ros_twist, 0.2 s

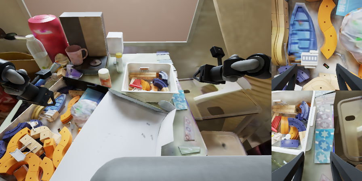R 529 -233 217, 66 24 -71, 8 -96 -25, 40. L 445 446 146, 29 -8 -95, -24 -97 1, 59. Base. Camera 63 62 608, 70 -1 -71, -1 -100 1

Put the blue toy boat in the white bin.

right_twist: {linear: {x: -0.004, y: -0.008, z: 0.016}, angular: {x: -0.02, y: -0.03, z: 0.01}}
right_gripper: {position: 0.042}
left_twist: {linear: {x: -0.026, y: 0.038, z: -0.030}, angular: {x: 0.00, y: 0.01, z: 0.01}}
left_gripper: {position: 0.060}
cmd_vel: {linear: {x: 0.000, y: 0.000}, angular: {z: 0.00}}
